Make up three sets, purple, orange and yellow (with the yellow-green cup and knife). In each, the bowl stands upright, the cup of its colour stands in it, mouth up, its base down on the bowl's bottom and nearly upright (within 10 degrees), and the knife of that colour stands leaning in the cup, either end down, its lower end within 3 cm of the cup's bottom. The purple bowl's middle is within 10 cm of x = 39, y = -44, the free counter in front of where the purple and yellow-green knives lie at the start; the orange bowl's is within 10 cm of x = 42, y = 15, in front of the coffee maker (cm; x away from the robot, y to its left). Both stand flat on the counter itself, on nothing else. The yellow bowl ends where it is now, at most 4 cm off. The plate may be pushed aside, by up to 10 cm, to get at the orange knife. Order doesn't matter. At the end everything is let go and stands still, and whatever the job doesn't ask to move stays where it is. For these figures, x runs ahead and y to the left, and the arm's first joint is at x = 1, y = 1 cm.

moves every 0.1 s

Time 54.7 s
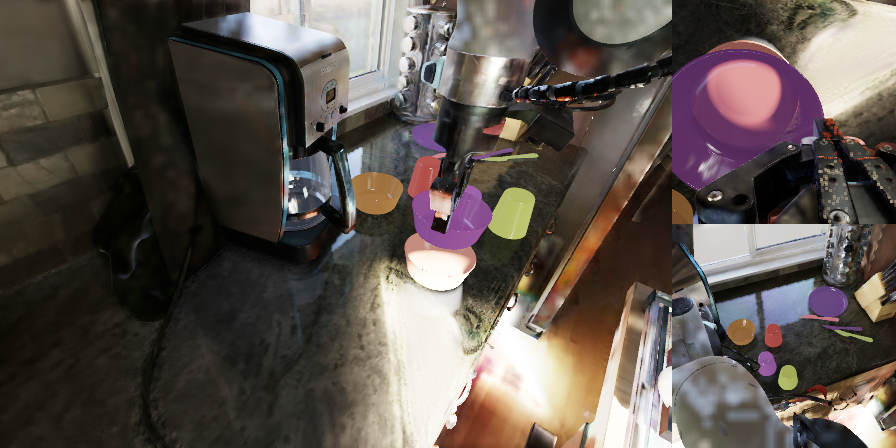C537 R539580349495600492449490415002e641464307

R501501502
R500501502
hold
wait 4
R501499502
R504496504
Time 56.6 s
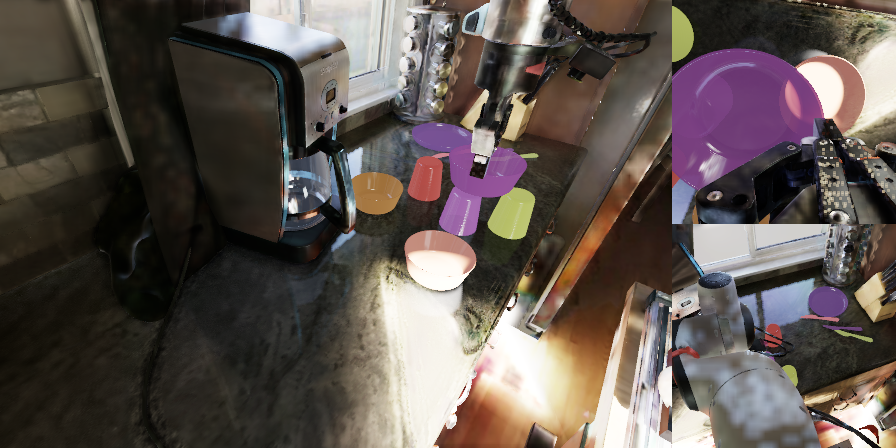C537 R557568369497600492447492416002e649465303

R535493527500497502498
R535494527500497502498
R535496527500497502498
R535497527500497502498
R534499527500497502498
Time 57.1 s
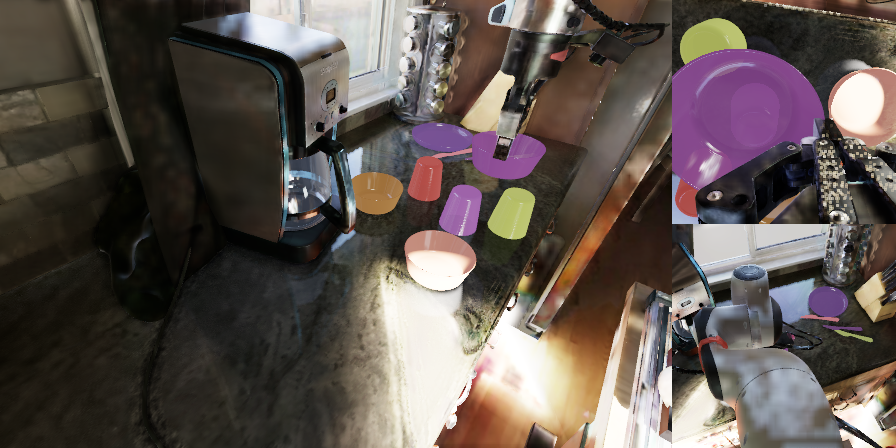C537 R570567382497600492446492416002e651465303

R534500527500497502498
R533501527500497502498
R532502528500497502498
R531502529500497501498
R531504531500497501498
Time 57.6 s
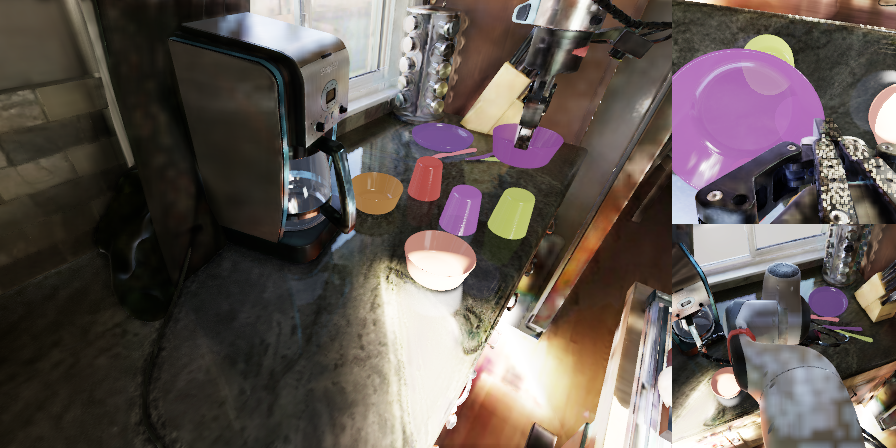C537 R584568393496600493446492416002e652465304

R530505532500496501498
R530506533500496501498
R529507533500496501498
R528507534500497501498
R528509535500497501498
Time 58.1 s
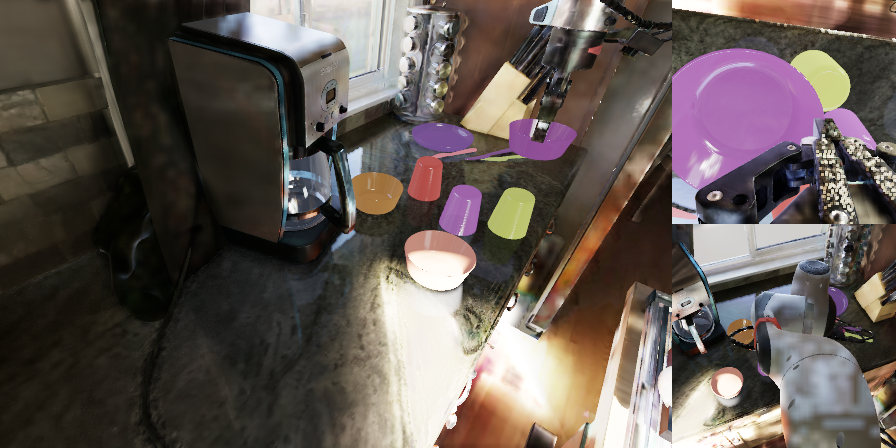C537 R597569405497600492446491416002e650465308

R528510536501497502498
R528512537501497502498
R528514537501497502498
R526516537502497501498
R525518537502497502498
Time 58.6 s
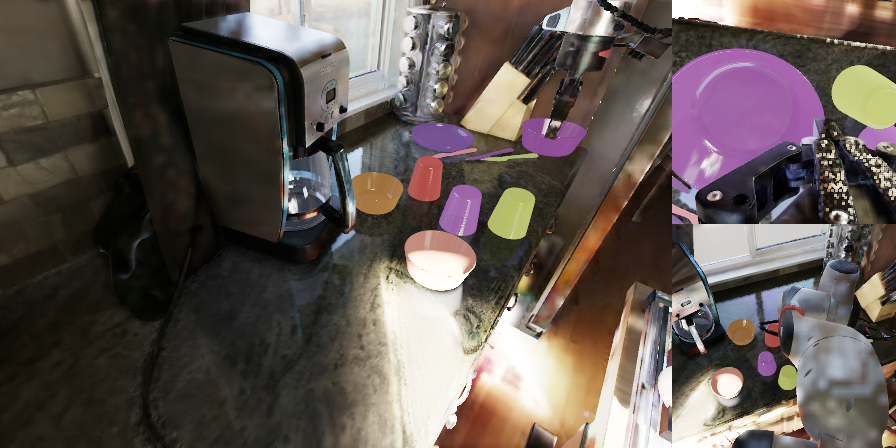C537 R610573416497600491446491416002e646465315

R523521537502497502498
R523523536501497502498
R521526535501497503498
R520528535501498503498
R518531534502498503498
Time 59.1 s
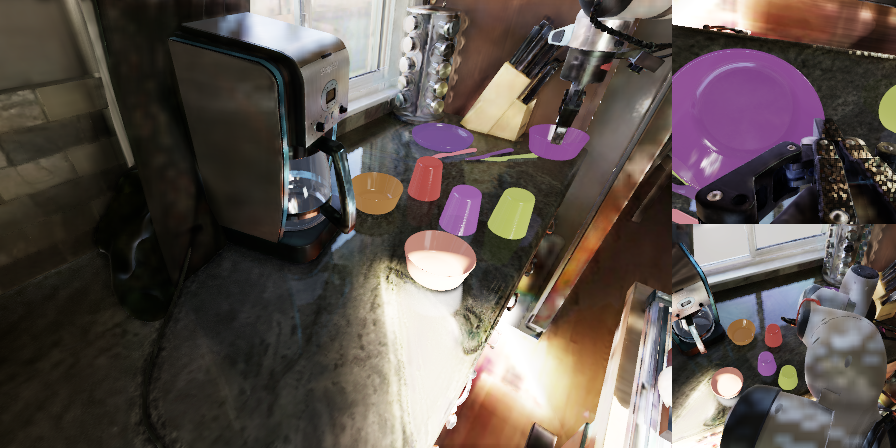C537 R621581427498600491447491416002e640466325

R518534533502498503498
R514537530502498503498
R511537526502498502498
R506530520502498502498
R501526516503498502498
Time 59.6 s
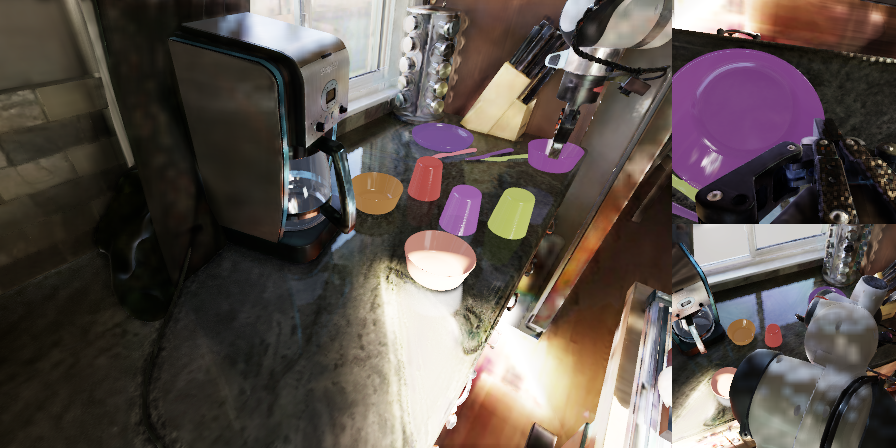C537 R628593434498599490447490416002e633469336

R499522513503498503498
R498520511503498503498
R498516509503499503498
R497514509503499503498
R496512508503499503498
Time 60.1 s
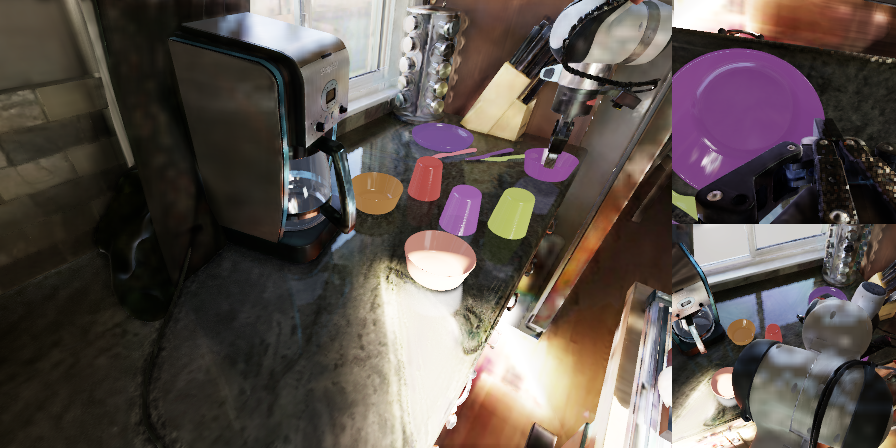C537 R629600435498599489448490415002e630471341

R496511507503499503498
R496511507504499503498
R495508507504498503498
R495508506503498503498
R495508505503499503498
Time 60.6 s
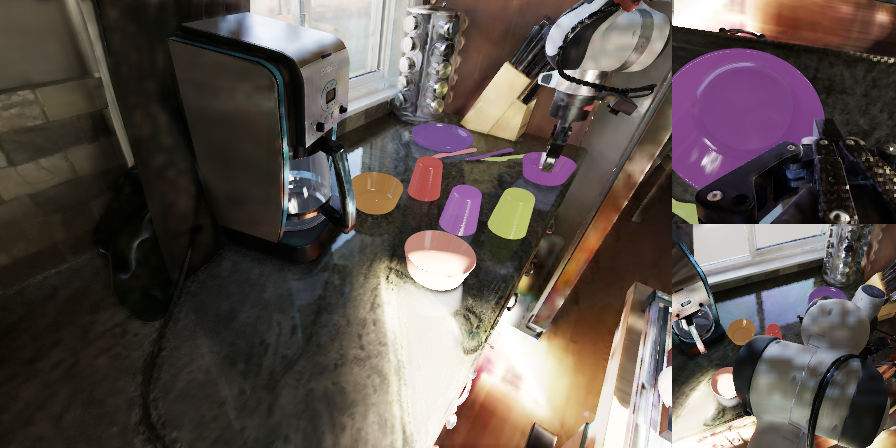C537 R629603436498599490448490415002e629472343

R495507505503499503498
R495506505503499503498
R495506504503499503498
R495506504503499502498
R495506504503498502498
R495505504503498502498
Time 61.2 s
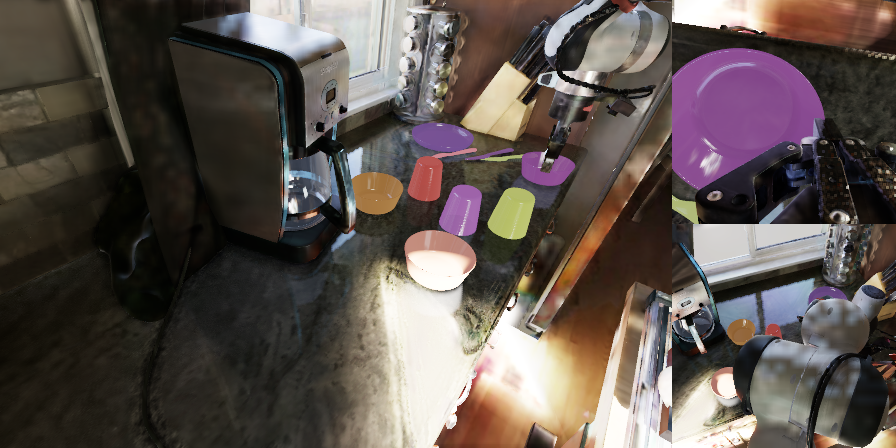C537 R628603437497600491448491415002e629472343

R496505502502499502522
R497504500501499502522
R498503498501500501521
R499500498501500501511
R500498499
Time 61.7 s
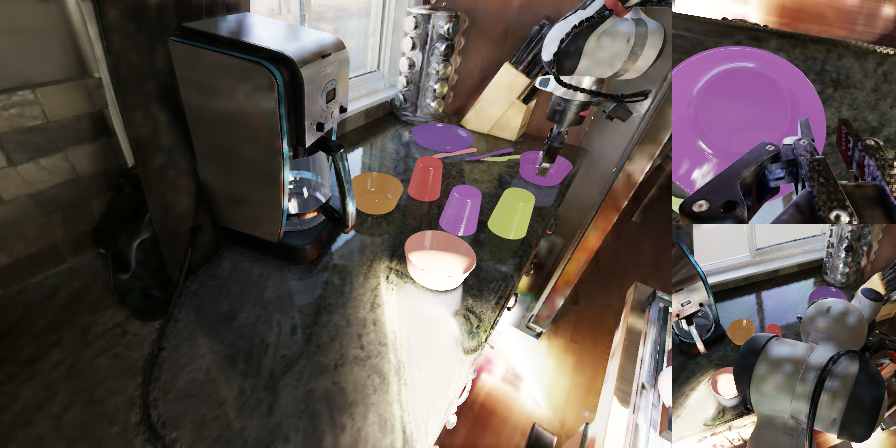C537 R628605437496600492449491415024e628472344

R500496499
R500496499
R499496499
R499496499
R499496499
R499497498
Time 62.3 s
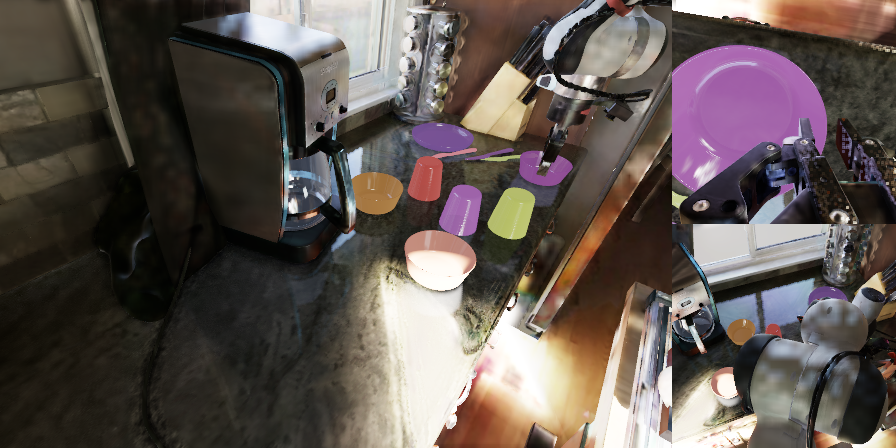C537 R628604438495600493449491415024e628472344

R499498498
R500499498
hold
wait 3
R500496499
R501492499
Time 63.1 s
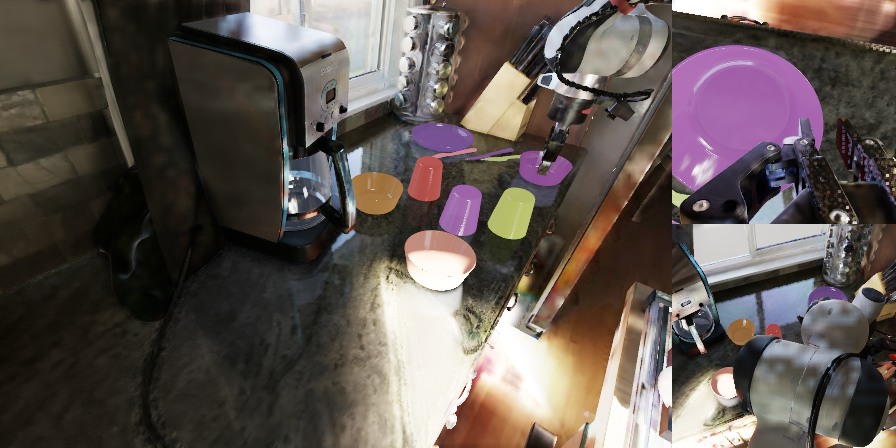C537 R627604437495600493449491415024e629471343

R501484496499499500500
R501477493499498501500
R502473484498494505540
R503472477498491508540
R504478466498487513540
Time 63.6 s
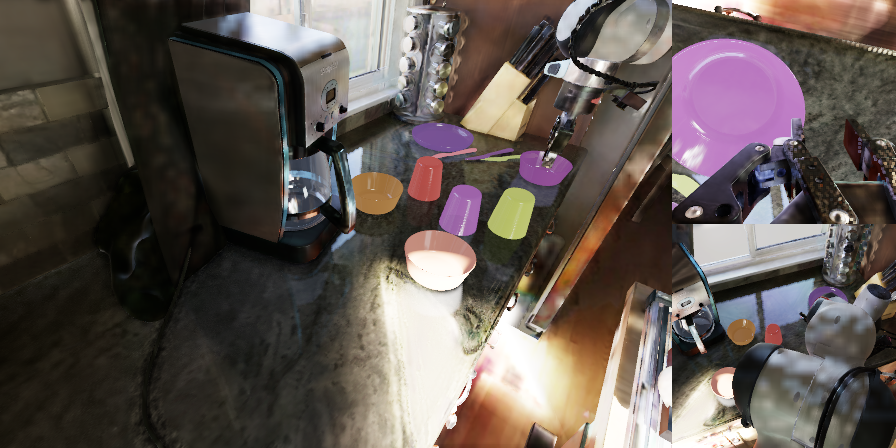C537 R627597434490599492455488412040e633469338

R503483459498485517540
R498489455499484520540
R494492455499483521535
R490493457501482522526
R487494460502482522517
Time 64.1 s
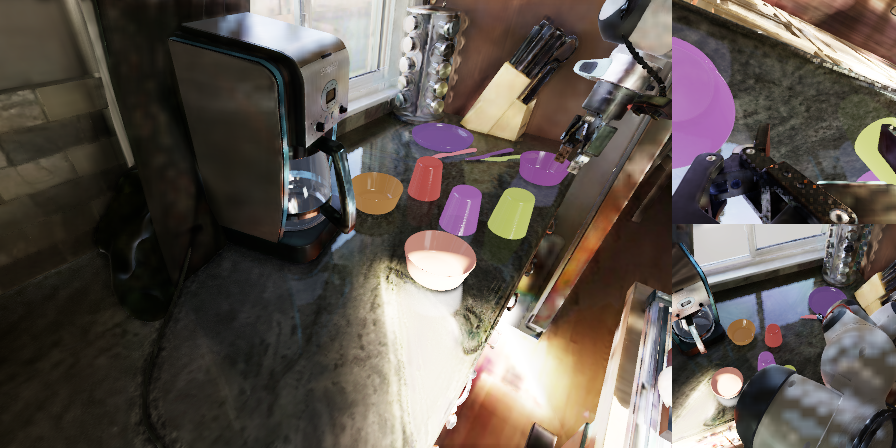C537 R626594419468594486479479405084e641466329

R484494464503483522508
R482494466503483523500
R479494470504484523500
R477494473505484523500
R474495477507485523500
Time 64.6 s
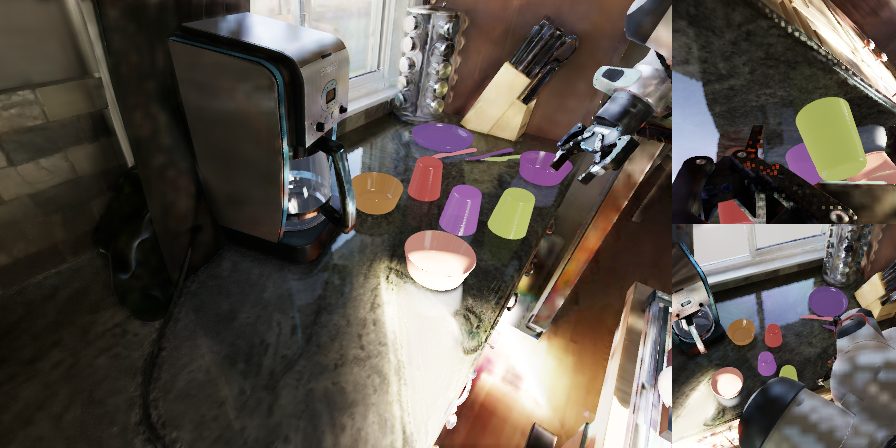C537 R618593407446582481506481402088e644466325

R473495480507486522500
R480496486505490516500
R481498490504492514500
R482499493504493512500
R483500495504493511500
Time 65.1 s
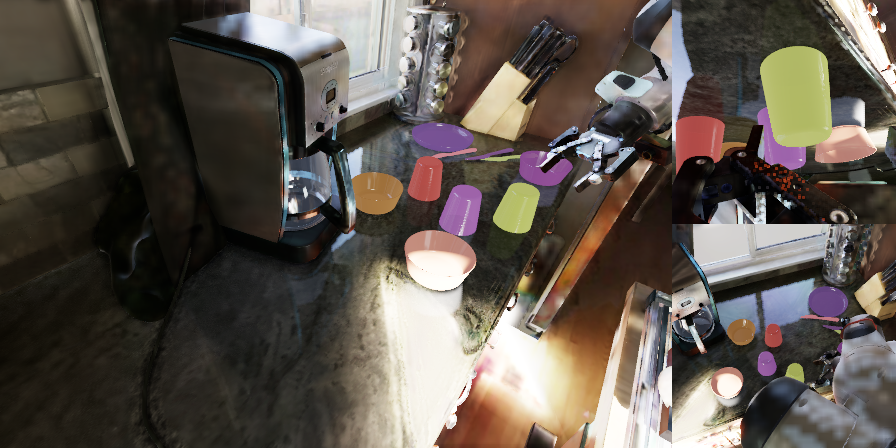C537 R610591401432570479522492403088e645466325

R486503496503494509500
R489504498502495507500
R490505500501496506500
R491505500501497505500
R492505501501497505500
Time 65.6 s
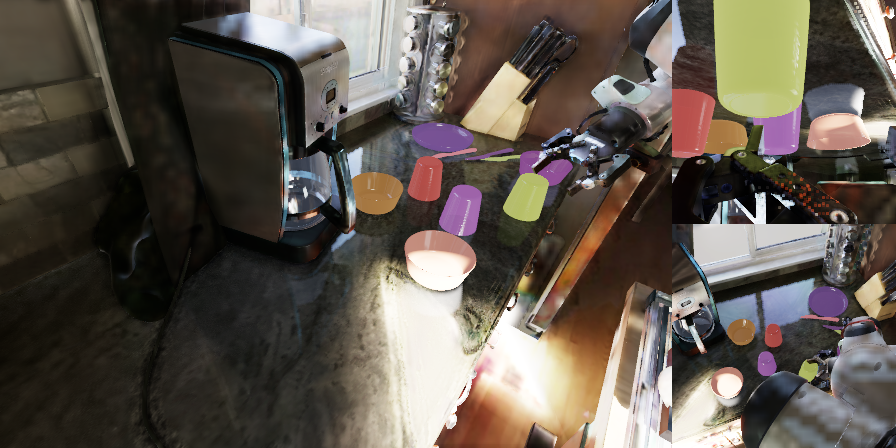C537 R605591399427564478527498404088e644466327

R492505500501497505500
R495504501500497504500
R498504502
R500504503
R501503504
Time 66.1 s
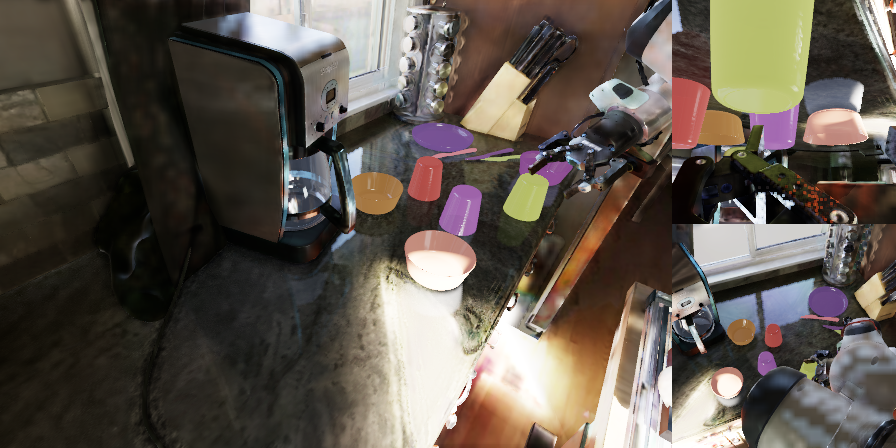C537 R603591398425562477530501404088e642466329

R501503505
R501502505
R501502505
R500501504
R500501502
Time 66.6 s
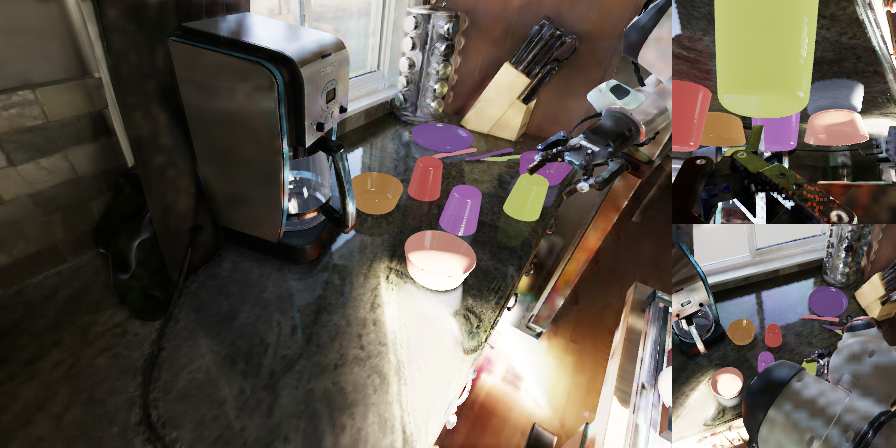C537 R604592399425561476530500405088e641467331

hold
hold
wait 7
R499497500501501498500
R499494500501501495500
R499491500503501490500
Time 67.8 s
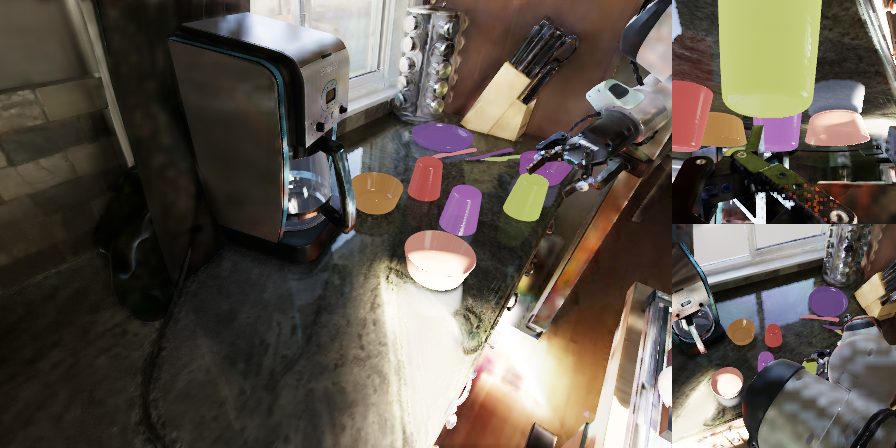C537 R604592400425562476530500405088e641467330

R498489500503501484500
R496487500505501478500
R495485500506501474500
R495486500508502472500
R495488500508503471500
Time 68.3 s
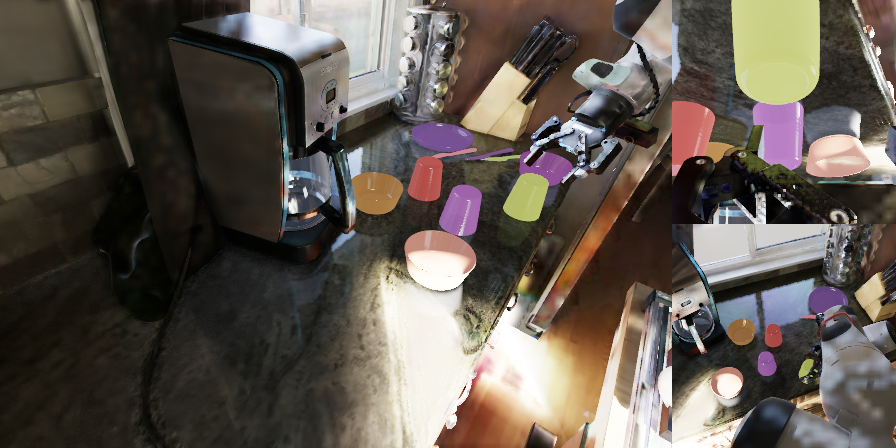C537 R603588401446581479531496405088e646465319

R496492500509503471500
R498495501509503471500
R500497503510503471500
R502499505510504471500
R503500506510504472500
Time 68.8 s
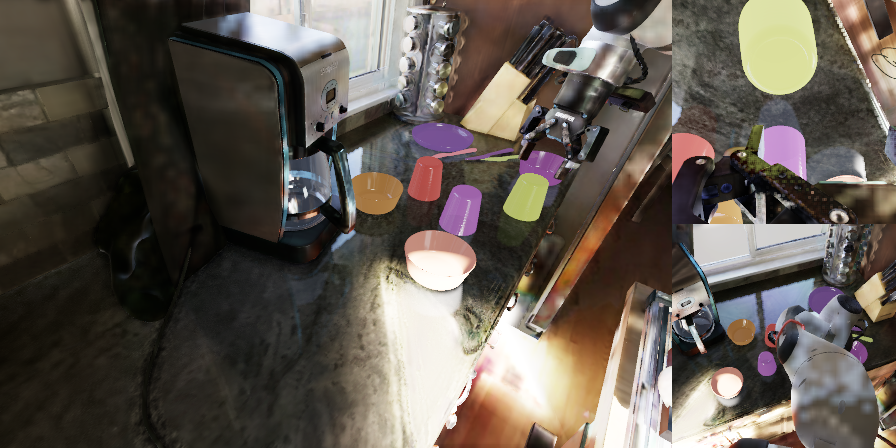C537 R600586401478597486529493405088e646464311

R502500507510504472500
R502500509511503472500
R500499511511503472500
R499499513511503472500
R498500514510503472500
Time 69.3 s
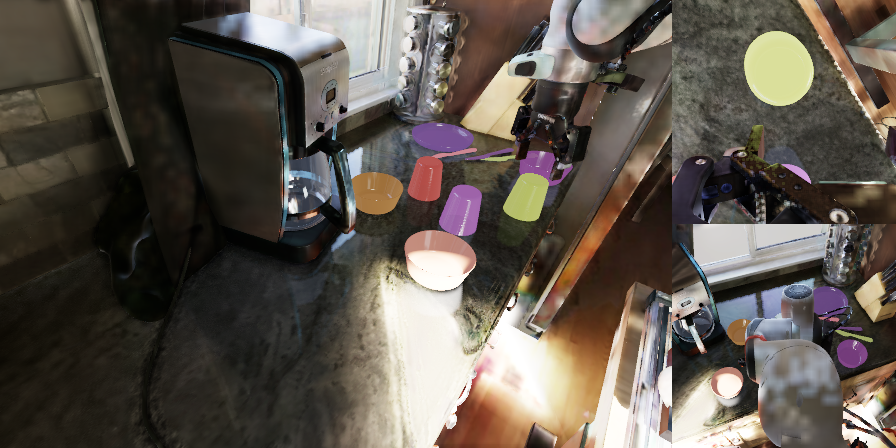C537 R600586402512599498526495404088e641464310

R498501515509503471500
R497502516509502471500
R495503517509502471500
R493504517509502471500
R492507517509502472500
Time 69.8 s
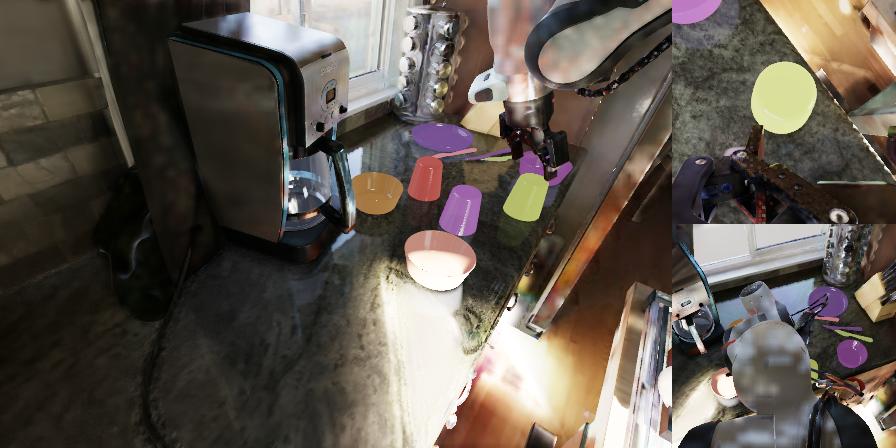C537 R600586403546589507523495403088e632465317

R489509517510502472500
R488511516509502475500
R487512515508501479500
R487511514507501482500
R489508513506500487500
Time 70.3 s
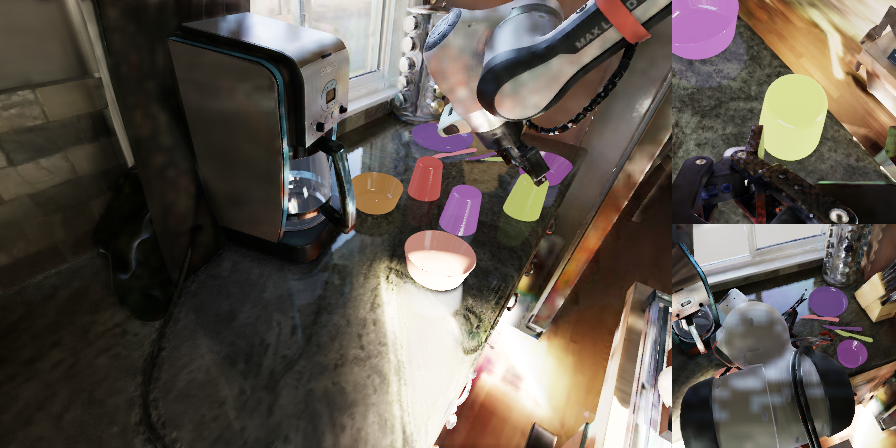C537 R599589406569572512521496402088e621469330

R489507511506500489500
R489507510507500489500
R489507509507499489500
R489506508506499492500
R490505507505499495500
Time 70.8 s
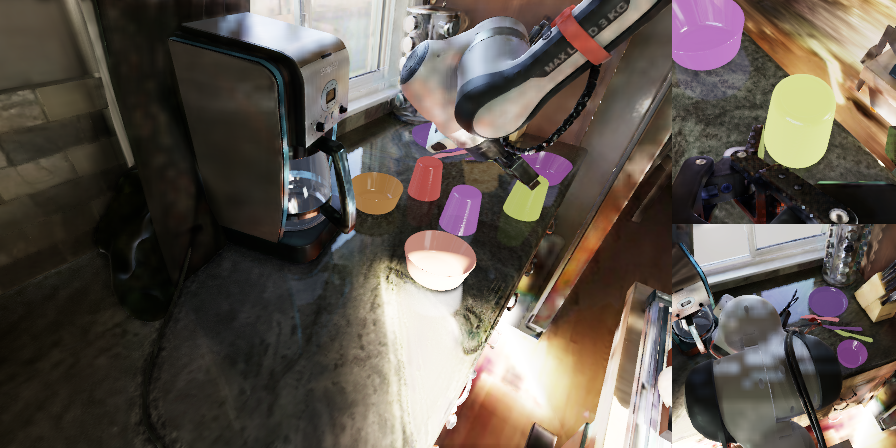C537 R599592407577563514520497402088e616472336

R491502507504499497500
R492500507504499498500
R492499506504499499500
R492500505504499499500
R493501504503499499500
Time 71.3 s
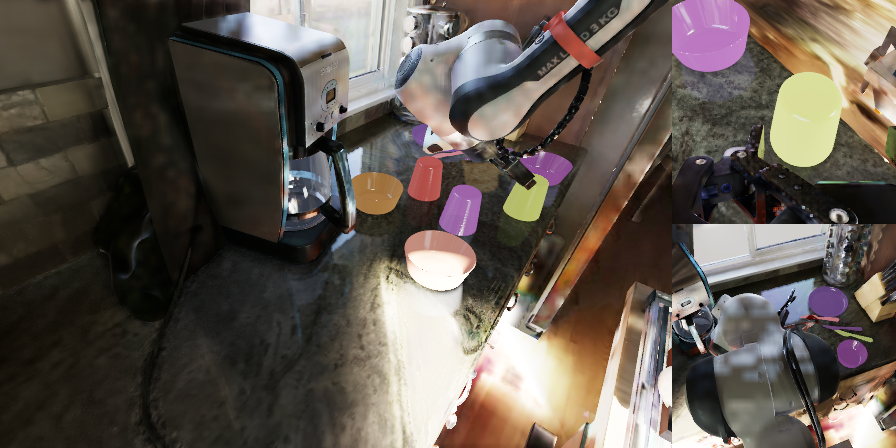C537 R597592408578561515520499402088e614473338

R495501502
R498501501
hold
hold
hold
